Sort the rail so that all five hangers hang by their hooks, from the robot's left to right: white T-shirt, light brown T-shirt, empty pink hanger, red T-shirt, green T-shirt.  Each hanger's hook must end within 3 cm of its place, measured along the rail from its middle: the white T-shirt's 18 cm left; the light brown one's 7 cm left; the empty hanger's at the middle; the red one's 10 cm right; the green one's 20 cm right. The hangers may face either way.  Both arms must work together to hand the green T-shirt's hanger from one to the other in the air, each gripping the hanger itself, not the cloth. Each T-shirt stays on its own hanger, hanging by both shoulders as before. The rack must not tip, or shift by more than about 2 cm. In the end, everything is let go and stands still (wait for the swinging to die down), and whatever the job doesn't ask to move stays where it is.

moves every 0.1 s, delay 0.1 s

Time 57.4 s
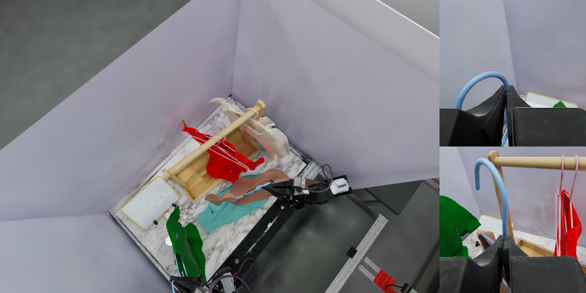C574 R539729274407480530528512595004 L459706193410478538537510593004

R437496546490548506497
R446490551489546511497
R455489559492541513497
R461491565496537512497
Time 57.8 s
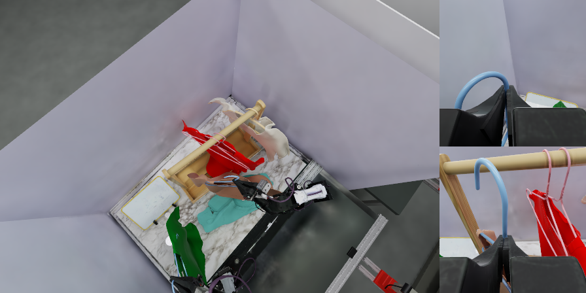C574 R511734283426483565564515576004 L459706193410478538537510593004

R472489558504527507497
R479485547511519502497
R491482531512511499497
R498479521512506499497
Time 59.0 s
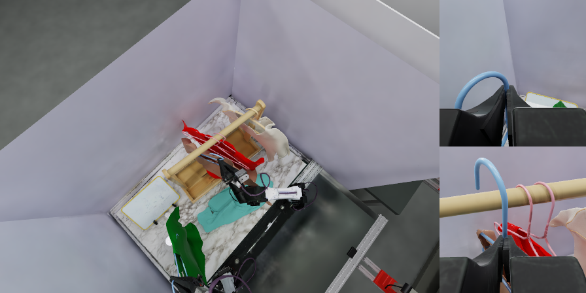C574 R498730303450472582583509555004 L459706193410478538537510593004

hold
hold
hold
hold
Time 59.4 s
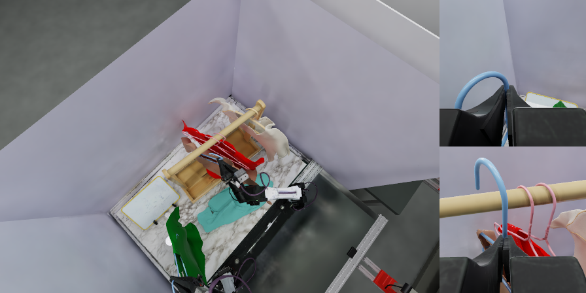C574 R498730303449471581583509555004 L459706193410478538537510593004

hold
R496499504
R492499508499501501497
R484499513
R477504515499501500497
R472509514
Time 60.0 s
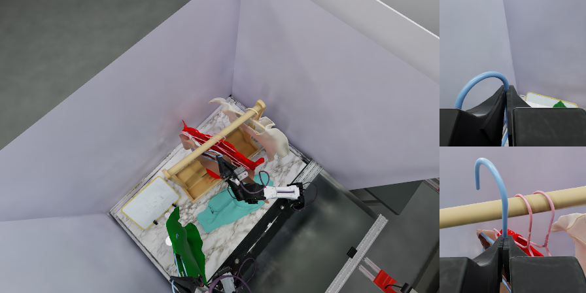C574 R496728306452469582584511553004 L459706193410478538537510593004

R469512513
R473512509
R477510507
R486508503
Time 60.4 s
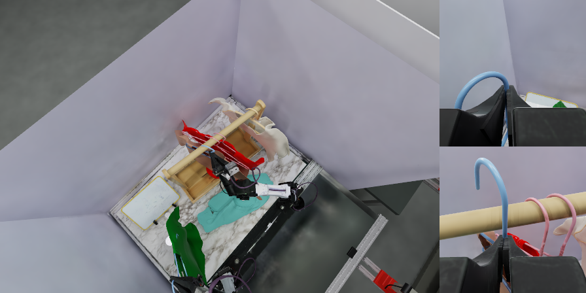C574 R488729311453469583585511552004 L459706193410478538537510593004

R492506500
R493509501
R492512502
R489519503
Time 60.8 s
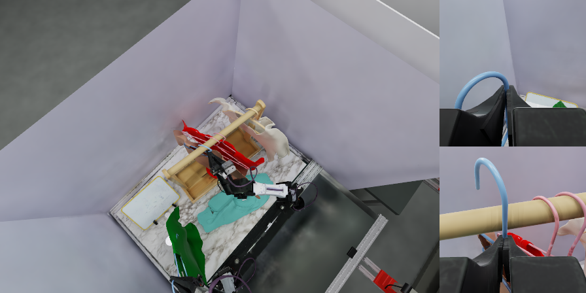C574 R486730312452470582584510553004 L459706193410478538537510593004

R486526504
R486529503
R491524502
R497515501499499503497
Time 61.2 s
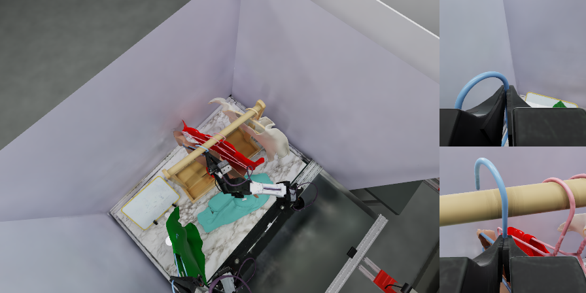C574 R482738313451471582585507553004 L459706193410478538537510593004

R501508500499500504497
R505501500499500505497
R507500500499500504497
R507499500499500503497
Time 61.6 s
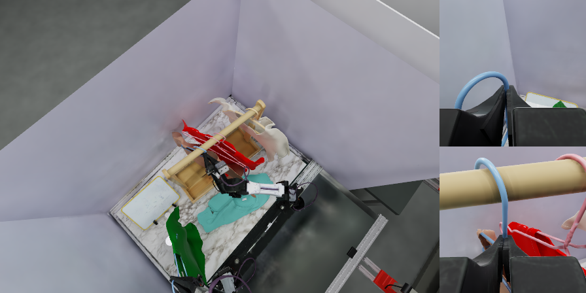C574 R480742314451471582584508553004 L459706193410478538537510593004

R508499500
R508499500
R508499500
R508499500
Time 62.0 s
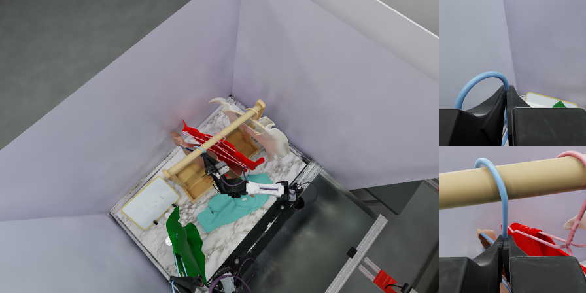C574 R479742313451469582584509554004 L459706193410478538537510593004

R508498500
R507498501
R506497501
R505497501
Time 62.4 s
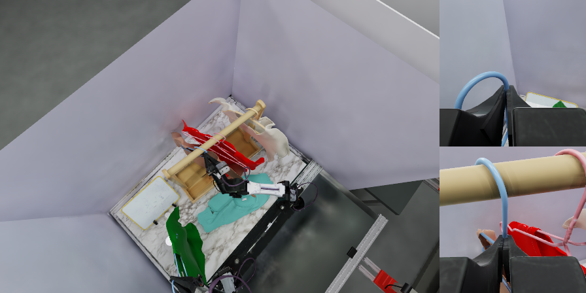C574 R480742313450470581584508554004 L459706193410478538537510593004

R504497501
R503498501
hold
hold
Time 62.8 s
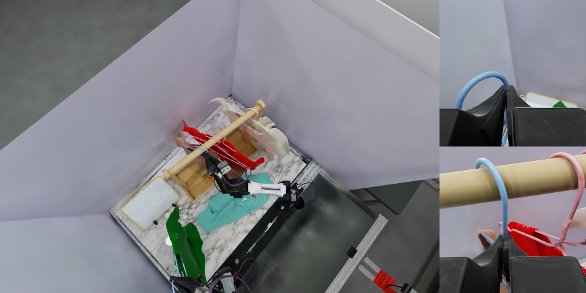C574 R481742314451470582584510554004 L459706193410478538537510593004

hold
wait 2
R500499499500500500518
R500500499500500500518
R504498491500500500517
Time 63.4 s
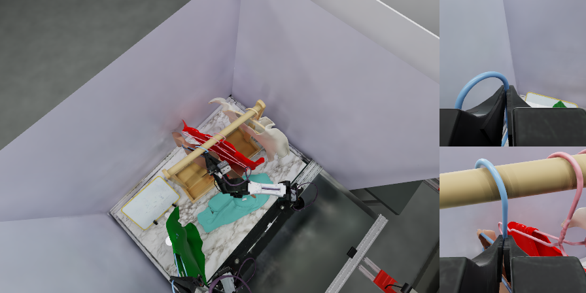C574 R482741314451470582584510553013 L459706193410478538537510593004

R507498483
R522489476502500500500
R535480471503500500500
R550469494507500502500
